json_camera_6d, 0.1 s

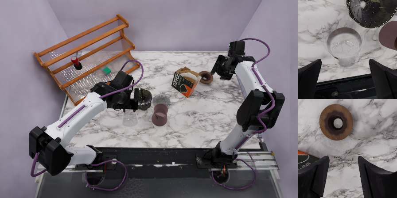R 391 -140 895, 10 -8 99, 90 43 -6, 56. L -110 37 787, 15 8 99, 99 4 -15, 89. Camera 852, 0 -49 -87
{"right": {"position": [0.391, -0.140, 0.895], "rotation": [0.420, -0.901, -0.112, 0.902, 0.427, -0.055], "gripper": 0.056}, "left": {"position": [-0.110, 0.037, 0.787], "rotation": [0.052, -0.996, 0.073, 0.987, 0.040, -0.153], "gripper": 0.089}}

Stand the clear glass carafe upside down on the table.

{"right": {"position": [0.391, -0.140, 0.894], "rotation": [0.420, -0.901, -0.112, 0.902, 0.427, -0.055], "gripper": 0.056}, "left": {"position": [-0.106, 0.043, 0.819], "rotation": [0.062, -0.995, 0.078, 0.989, 0.050, -0.140], "gripper": 0.089}}
